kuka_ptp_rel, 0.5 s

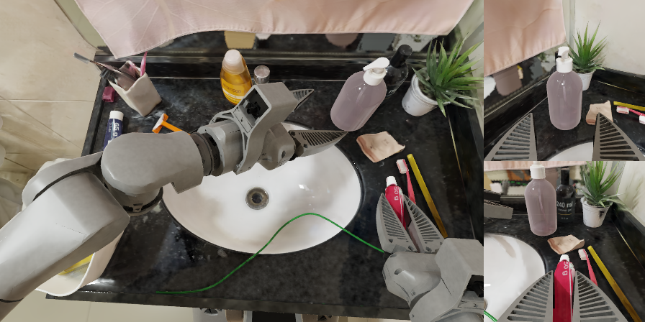R joints -127 12 -7 -143 -17 -44 6, 439 -199 43, 83 -3 -56, -3 -100 0, 27. L joints 59 43 47 -105 -41 28 -14, 581 -69 97, 49 -74 -45, -83 -56 1, 87. Camera 332 44 550, 33 5 -94, 5 -100 -4

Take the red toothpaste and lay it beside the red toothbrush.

R: PTP_REL {A1 2.44, A2 -1.86, A3 0.88, A4 3.06, A5 3.53, A6 0.59, A7 -2.45}
R: GRIP(16.6)
L: PTP_REL {A1 -4.07, A2 -9.01, A3 4.31, A4 11.27, A5 4.08, A6 -2.58, A7 -0.65}
L: GRIP(87.6)
